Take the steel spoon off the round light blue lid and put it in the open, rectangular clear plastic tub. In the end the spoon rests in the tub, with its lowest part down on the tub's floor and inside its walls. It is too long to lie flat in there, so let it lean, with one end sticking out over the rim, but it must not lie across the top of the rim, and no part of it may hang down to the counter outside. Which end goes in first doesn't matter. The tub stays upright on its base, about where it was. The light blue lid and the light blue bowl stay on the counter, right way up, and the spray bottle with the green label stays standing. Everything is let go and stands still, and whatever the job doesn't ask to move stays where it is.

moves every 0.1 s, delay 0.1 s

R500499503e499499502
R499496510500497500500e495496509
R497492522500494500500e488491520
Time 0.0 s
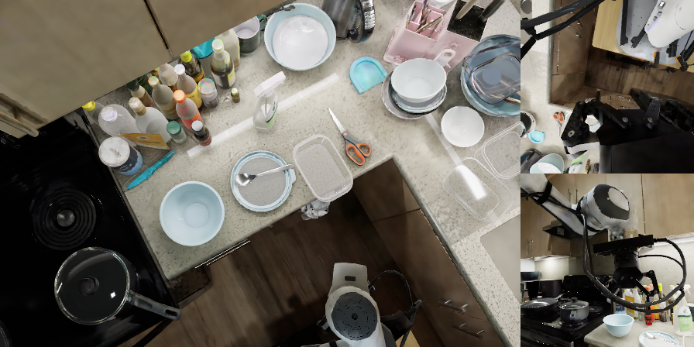C580 R552762216514599494426507433088e560670105

R495487538499489500500e481486535
R491484556498485500500e472482552
R486486571497481500500e465480569
R481491585496478501500e459482585
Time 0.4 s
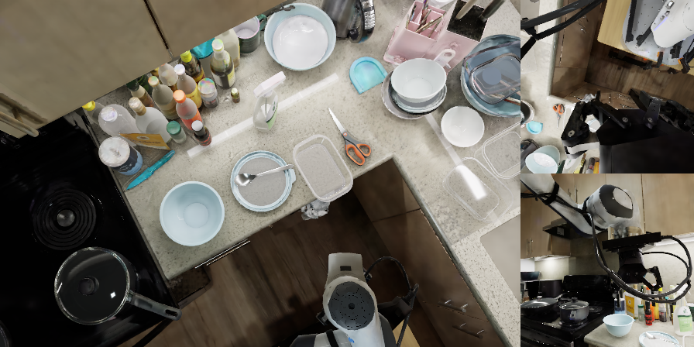C580 R550759224515599496433507426088e557668111

R475499596495474501500e457488598
R470510604495471503500e458496608
R464521609494469505500e461507615
R459533612494467507500e466519618
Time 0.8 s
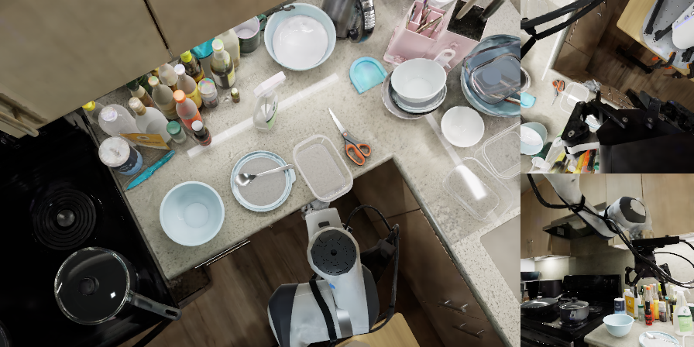C580 R542758247514599498454505411088e547665133

R455544611494466509500e472531619
R452553608495466511500e479542615
R452560602496467513500e485552609
R453563595498469515500e491559600
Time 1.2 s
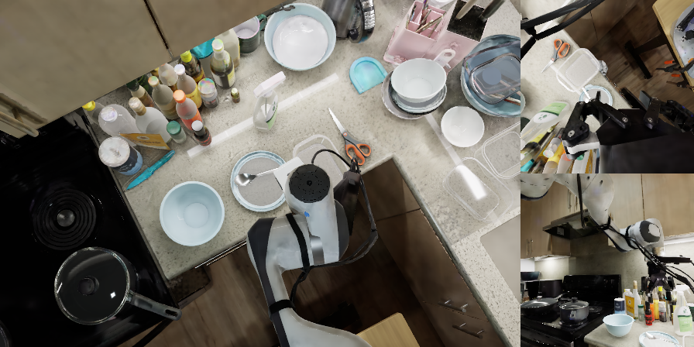C580 R527773278506600496490497401088e538673166

R456563586499471517500e497563589
R461560576500475517500e501564577
R466554566501478517500e504561565
R472545555502482515500e505555552
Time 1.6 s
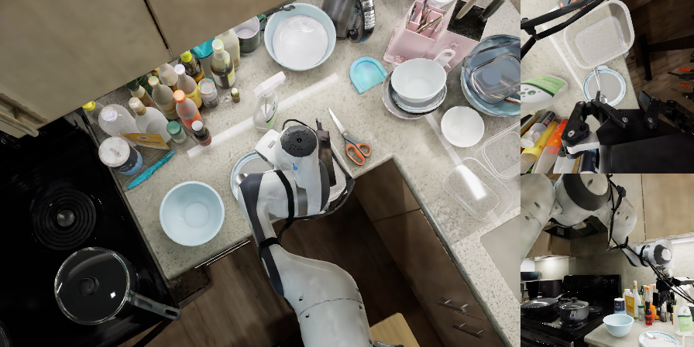C580 R516792297493600494517495402088e537687187

R477534545503486513500e506546539
R483521534503491510500e505534527
R488508524502494508500e505522517
R492499517502497506500
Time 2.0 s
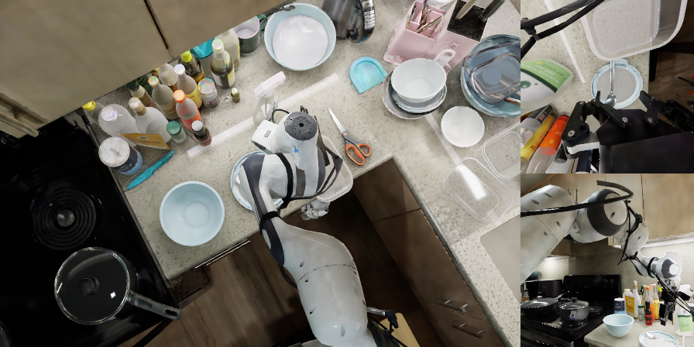C580 R512802305486599493527497404088e537697197

R494495513502498504500
R495494509501498504500
R495496507501498503500
R496497506500499503500
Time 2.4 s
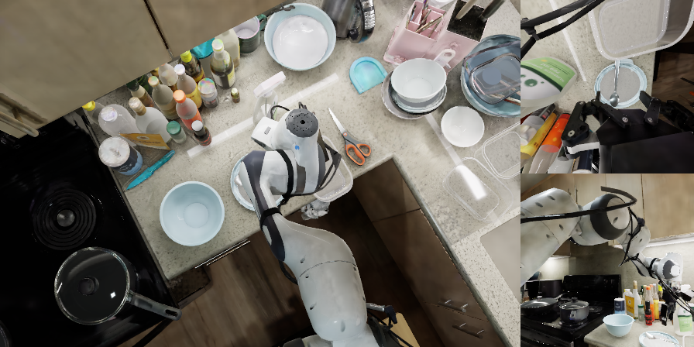C580 R511802308485599495528499404088e537699198

R497498505
R498499503
hold
hold
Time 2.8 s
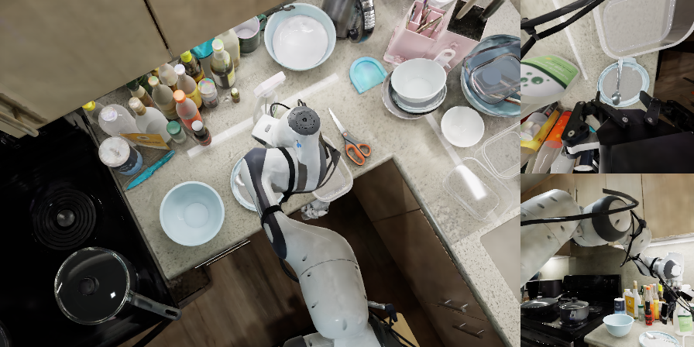C580 R510802309482598495529500404088e538700199

hold
hold
hold
hold
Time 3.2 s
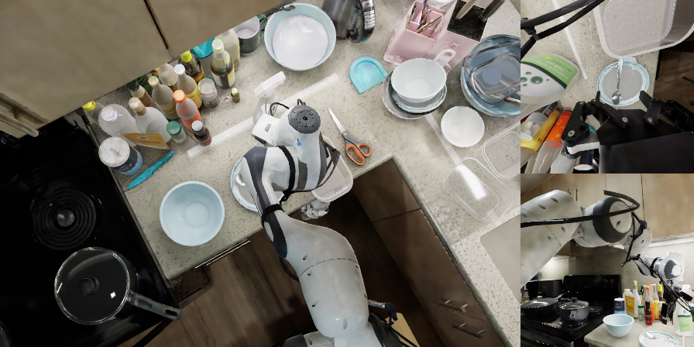C580 R510801309482598494529500404088e538701199

hold
R499509496500500500491
R497519493500500500491
R494532490500501500480
R492541489501501500487
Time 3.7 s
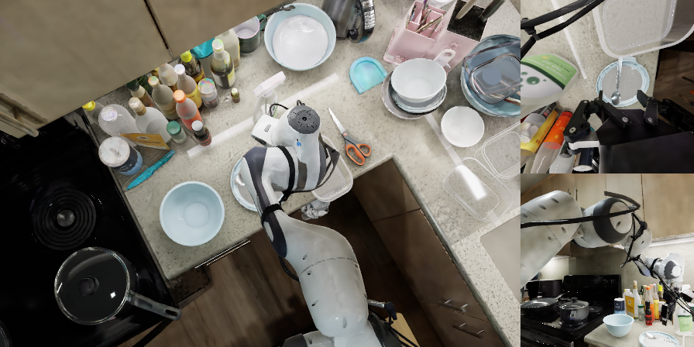C580 R509803308482598493529499404078e538701200

R493536491502501500490
R494533493503501499489
R495527495503501499489
R495523496503501499489
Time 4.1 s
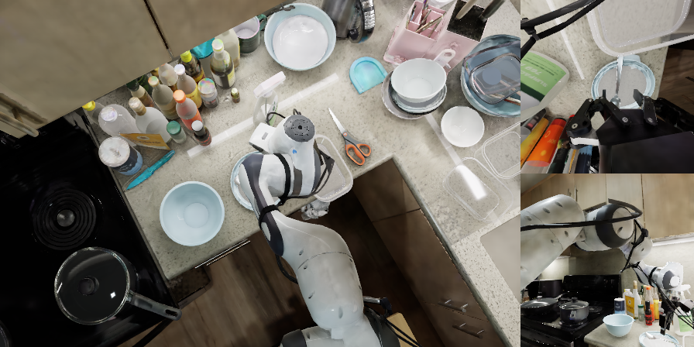C580 R507815306482598493529498404059e537704201

R496517497
R497515497
R497514498
R498513498
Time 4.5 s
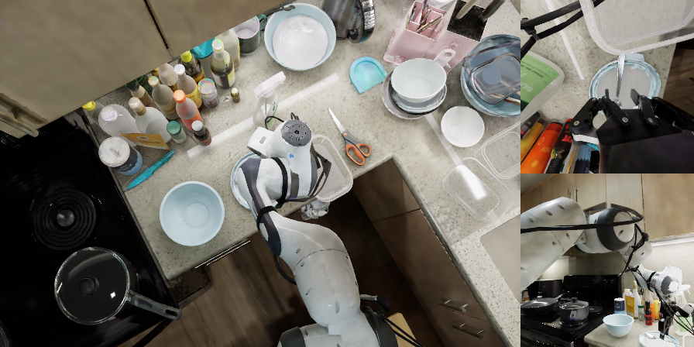C580 R506819305482598493529498404055e537705202

R497513498
R498511499
R498511499
R498511499
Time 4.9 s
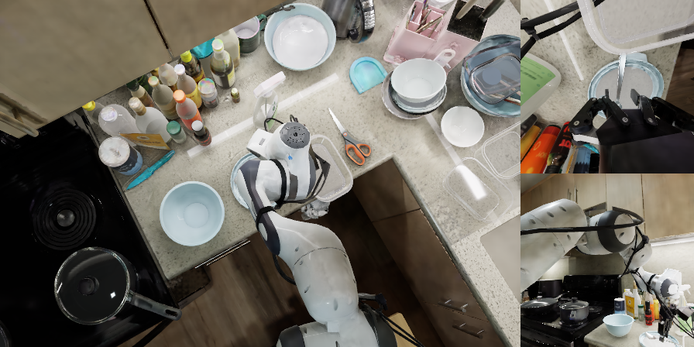C580 R506822305482598493529498404055e537706203

R498510499
R498508499
R498505499
R499503499
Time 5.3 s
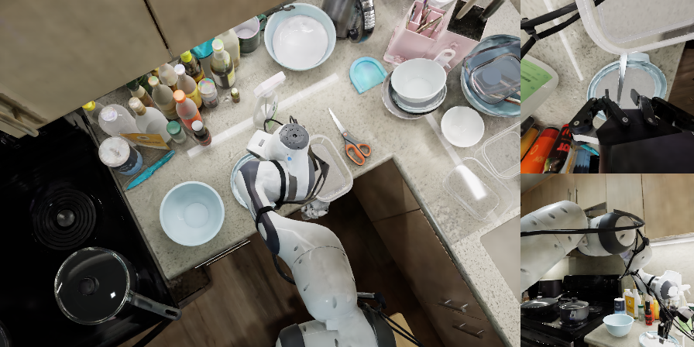C580 R506824305482598493529498404055e536707203

R499502499
R499502498502501499460
R500500497501501499460
R501498497500501499460
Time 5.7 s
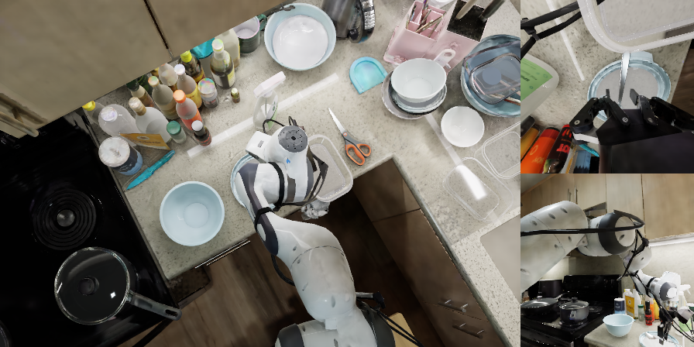C580 R505825305482598495529500404041e536707203

R503495497500501499460
R503496497500501499468
R503497497500502499479
R503497497500501499488
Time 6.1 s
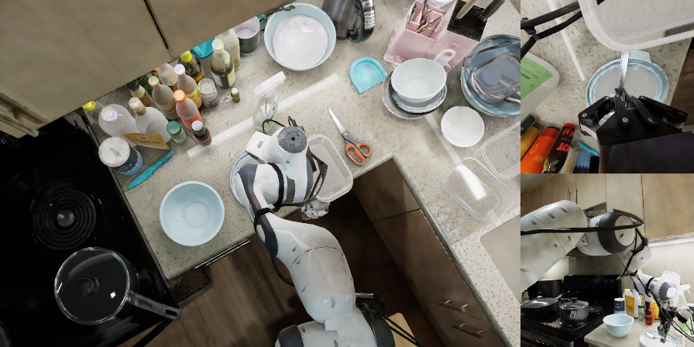C580 R505825305482598495529501404010e536707203

R503497497499501499490
R503497497499501499490
R503497498499501499491
R503497498
R503497498
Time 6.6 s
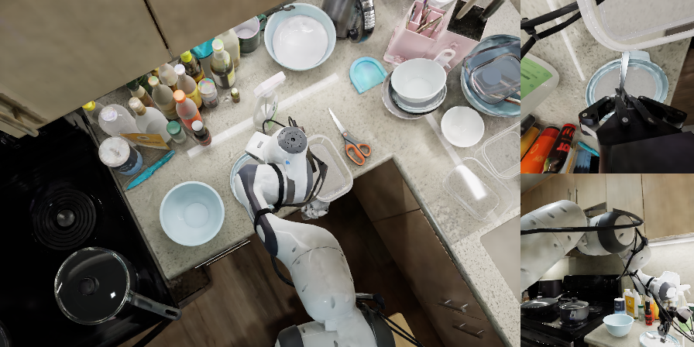C580 R505825305482598495528501404009e536707203

R502497498
R502498498
R501498498
hold
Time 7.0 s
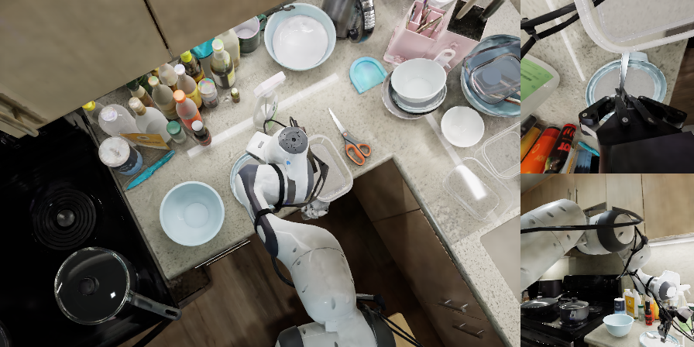C580 R506824305482598495528501404009e536706202

hold
hold
hold
R497490499
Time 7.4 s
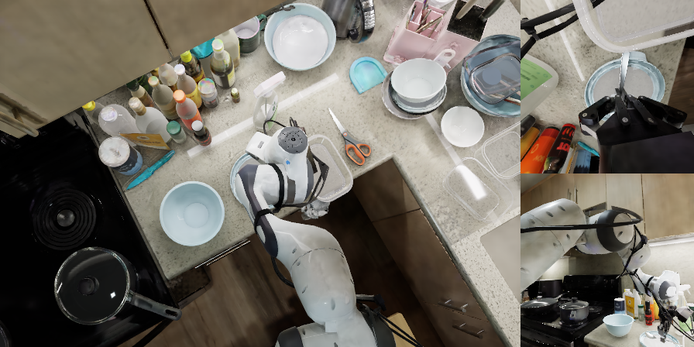C580 R506824304482598495528500404009e536705202

R494480499
R494462497500507499491
R496448495499513497491
R505445493498519495491
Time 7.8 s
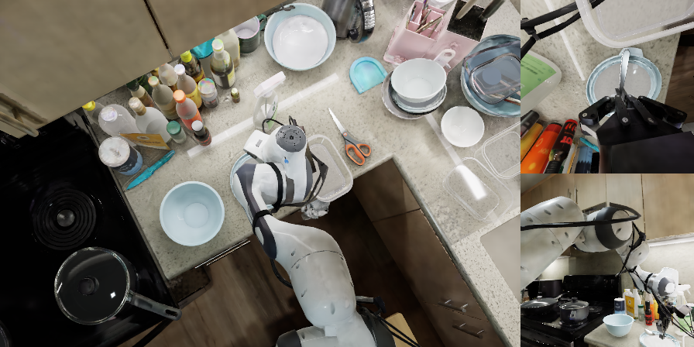C580 R504816304483598495523499403009e535702200

R513449492498523494491
R522460492498525493491
R528470493497526493491
R532480493497526492491
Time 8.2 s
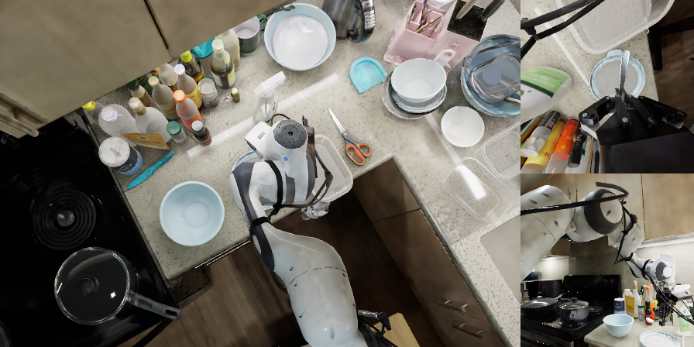C580 R508801303488599496498496400009e534695194

R534485495497526492491
R534490496497526492491
R534491497497526492491
R534493498497525492491
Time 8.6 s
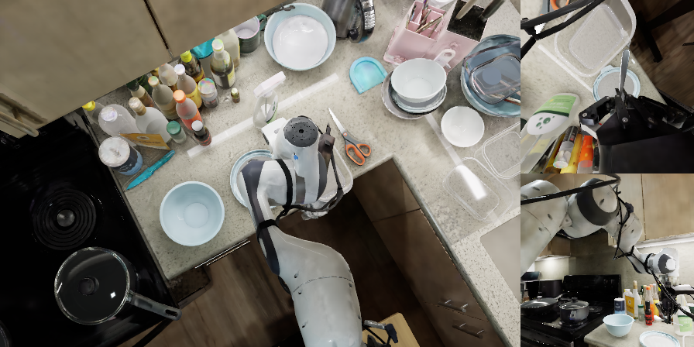C580 R519796301494600495471493405009e534691192

R534495498498525492491
R534496499498525492491
R534497500498525492491
R535499500497525491491
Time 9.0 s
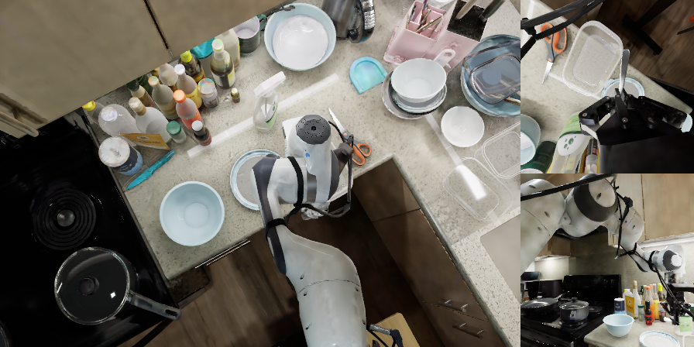C580 R530794300499600493446494416009e535691191

R537499500497526491491
R538500502497525492491
R536501504498522492491
R530503506498517493491
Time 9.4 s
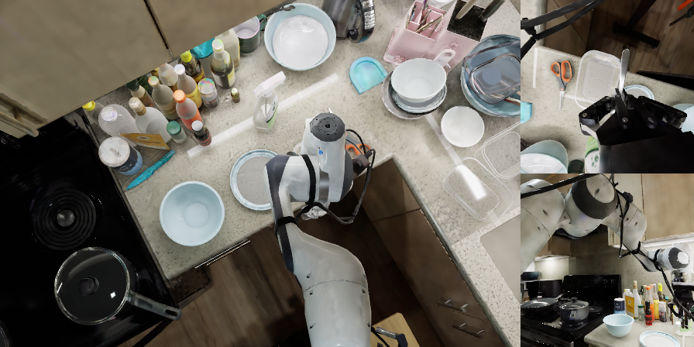C580 R541794297504599489426495433009e536690191

R525505508499513494491
R520507509499510495491
R517508510499507496491
R515509510499505496491
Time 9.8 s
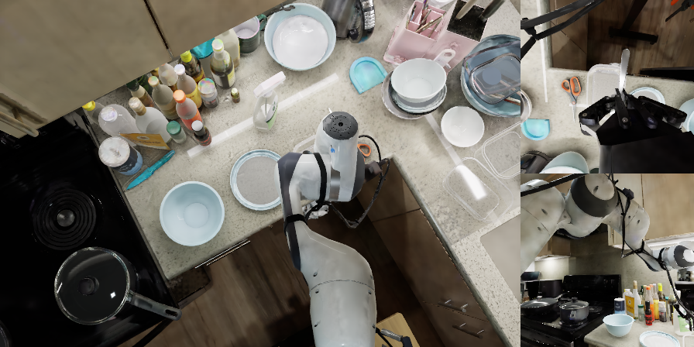C580 R548793296506599487417498444009e537691191

R513508511499504497491
R513508511500504497491
R513507511500504497491
R513507510500503497491
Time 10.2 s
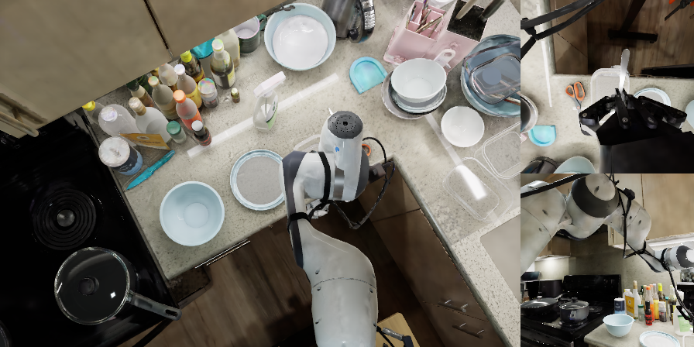C580 R551794296507599486414499448009e537691192

R511507510500502498491
R508507511
R505507511
R504507511
